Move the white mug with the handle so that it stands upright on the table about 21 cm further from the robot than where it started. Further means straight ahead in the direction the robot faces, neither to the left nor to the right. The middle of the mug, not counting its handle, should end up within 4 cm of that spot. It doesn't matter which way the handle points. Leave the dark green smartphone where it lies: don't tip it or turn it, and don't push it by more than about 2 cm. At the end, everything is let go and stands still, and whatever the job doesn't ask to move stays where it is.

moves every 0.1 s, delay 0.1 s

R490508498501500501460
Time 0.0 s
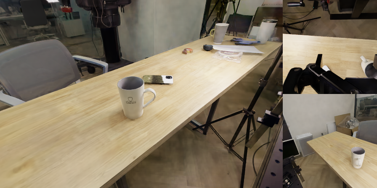C535 R535485348527596490428513432084e575387255

R479516495502500502460
R468525492502500504460
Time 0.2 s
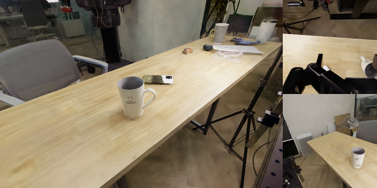C535 R534486347526596490428513431073e575387255

R461531490503500504469
R462531490503500504478
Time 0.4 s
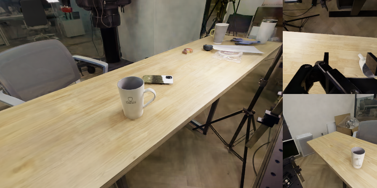C535 R529490346525597492429512431055e574388256

R462531490503500504487
R462531490503501505500
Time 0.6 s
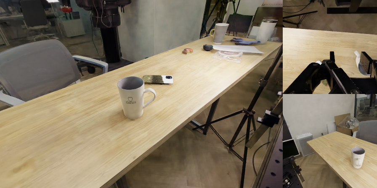C535 R523495345523597493429512431042e572388257

R461531490503501505500
R471523493502501504500
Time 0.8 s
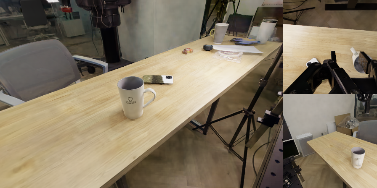C535 R518499343521598495429512431042e570388258

R471524493502501504500
R469525493502501505500
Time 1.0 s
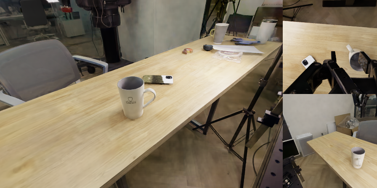C535 R514503342520598496429512431042e569388259

R465530491503501505500
R472524492502501504500
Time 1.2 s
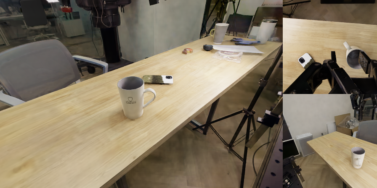C535 R509506341517598497429511431042e567389260

R471526491502501504500
R469528492502501504500
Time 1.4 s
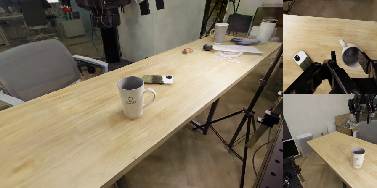C535 R504511340516599499429511431042e565389262

R466531492503501505500
R473525493502501504500
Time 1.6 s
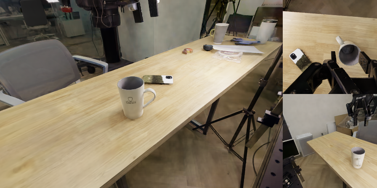C535 R501514339514599500429510431042e563390264

R473528492501501504500
R472530493502501504500
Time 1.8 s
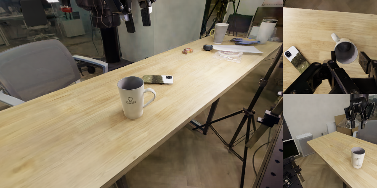C535 R497518338513599501429510431042e561390265

R468534492502501505500
R474527493502501504500
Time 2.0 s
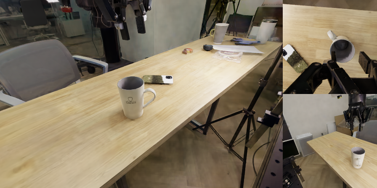C535 R493523337510599502428509431042e558391267

R476530493502501504500
R477531495502501504500
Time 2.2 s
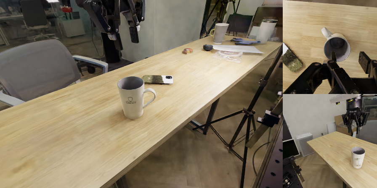C535 R490527336508600503428508431042e555393269

R478532495502501503500
R480530496502501503500
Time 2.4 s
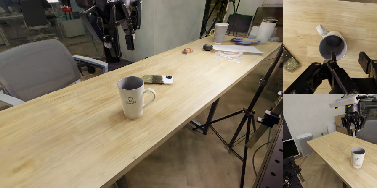C535 R486533335506600504428507431042e552394272

R486521497
R490518500
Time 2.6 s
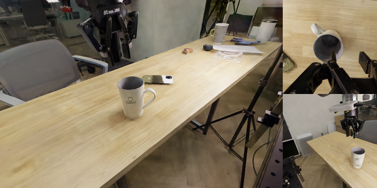C535 R484537334505600504428506431042e550396274

R493515501
R493514502
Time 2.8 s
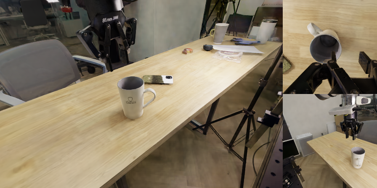C535 R484538334505600504428506431042e549396275

R493513502
R493512502
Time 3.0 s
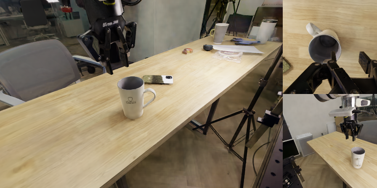C535 R483540334504600504427506431042e548397275

R493511502
R493510503
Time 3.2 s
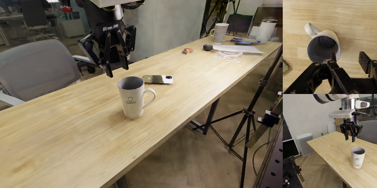C535 R483542333504600504427506431042e547398276

R493510503
R494508503
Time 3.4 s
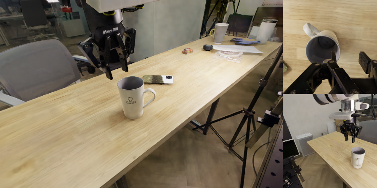C535 R483543333504600504427506431042e546398277

R494506504
R495503504
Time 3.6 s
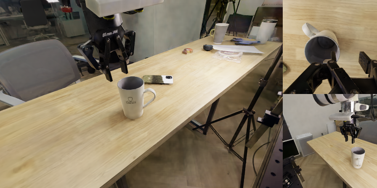C535 R482544333504600504428506431042e546399278

R495501504
R496501503
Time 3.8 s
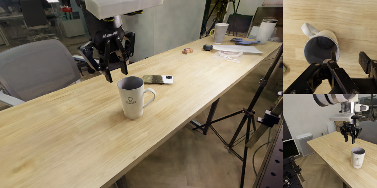C535 R482545333504600504427506431042e545399278

R496500503
R497501503
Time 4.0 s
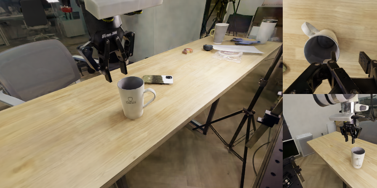C535 R482544333504600504427506431042e545399278

R498501502
R500501502
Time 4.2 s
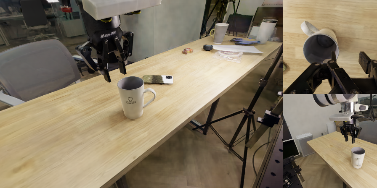C535 R481544334505600505427507431042e545399278

hold
hold
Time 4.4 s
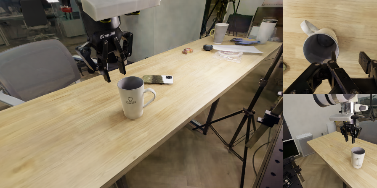C535 R481545334505600505427507432042e545399278

hold
hold
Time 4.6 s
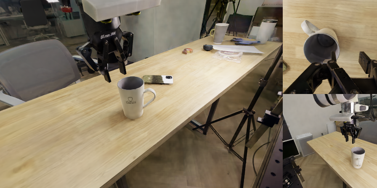C535 R481545334505600505427507432042e544400278

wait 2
R500509504
R500518507
R500529510
R500537512
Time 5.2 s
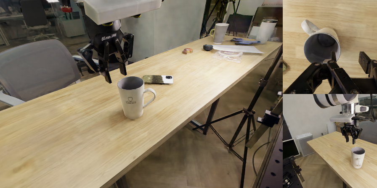C535 R482548335504600506427507432042e543401280

R500542511
R499543510
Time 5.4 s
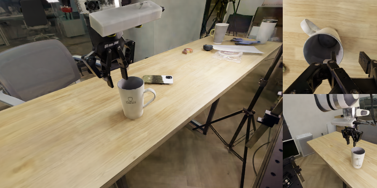C535 R482553337505600505427507432042e540404283

R498531508
R498524506
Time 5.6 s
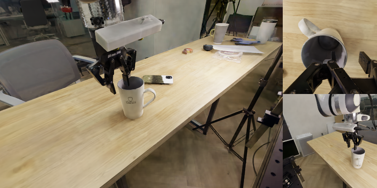C535 R482560338505600505428507431042e537408286

R498518505
R498512503
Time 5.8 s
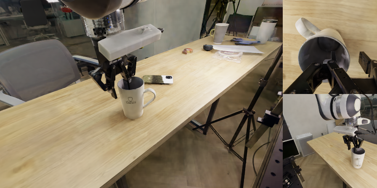C535 R482562338505600505428507431042e536409287

R499510502
R499506501500500500490
